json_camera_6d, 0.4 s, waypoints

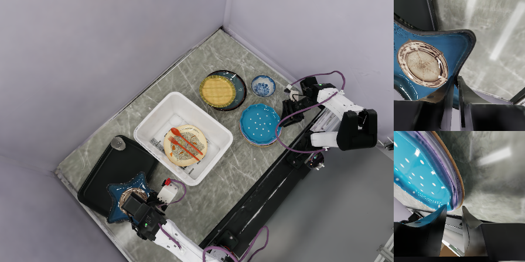R 407 -37 1132, -53 36 77, 83 4 55, 26. L -177 296 907, -8 1 100, 82 58 6, 8. Camera 1119, 0 -30 -95
{"right": {"position": [0.407, -0.037, 1.132], "rotation": [-0.171, -0.932, 0.319, 0.834, 0.036, 0.551], "gripper": 0.026}, "left": {"position": [-0.177, 0.296, 0.907], "rotation": [0.573, -0.818, 0.048, 0.816, 0.575, 0.059], "gripper": 0.008}}

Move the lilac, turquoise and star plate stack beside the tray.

{"right": {"position": [0.404, -0.043, 1.133], "rotation": [-0.173, -0.939, 0.296, 0.829, 0.024, 0.559], "gripper": 0.026}, "left": {"position": [-0.177, 0.296, 0.907], "rotation": [0.573, -0.818, 0.048, 0.816, 0.575, 0.059], "gripper": 0.000}}
